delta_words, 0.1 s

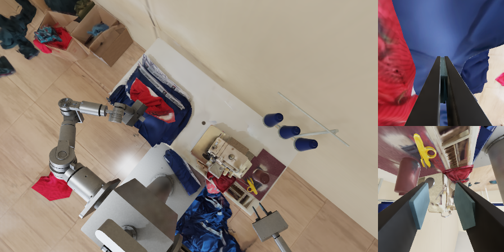R 381 1159 -326, -34 65 68, -89 1 -46, 34. L -295 1269 195, 18 98 -6, -63 7 -78, 0. Camera 1308, 0 99 11, 100 0 0

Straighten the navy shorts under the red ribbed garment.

R right 0 close 1 L right 2 down 1 away 1 tipaway 0
